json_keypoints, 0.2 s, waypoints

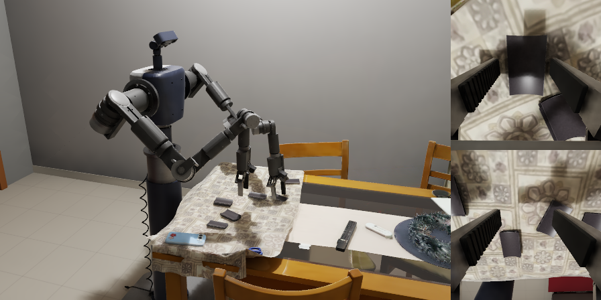R 477 -166 107, 0 1 -100, -1 -100 -1, 64. L 592 28 14, 16 -7 -99, -41 -91 0, 63. Camera 950 -1673 869, -32 88 -34, 94 35 0
{"right": {"points": [476.6, -167.6, 226.8, 477.6, -124.7, 107.2, 476.4, -208.3, 106.4]}, "left": {"points": [573.5, 35.6, 131.8, 575.5, -10.6, 13.4, 609.4, 65.6, 13.7]}}

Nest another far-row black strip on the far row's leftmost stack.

{"right": {"points": [476.5, -167.6, 226.4, 477.0, -124.4, 106.6, 475.6, -209.8, 106.3]}, "left": {"points": [570.4, 34.4, 127.8, 572.8, -8.9, 9.5, 604.6, 61.1, 9.6]}}
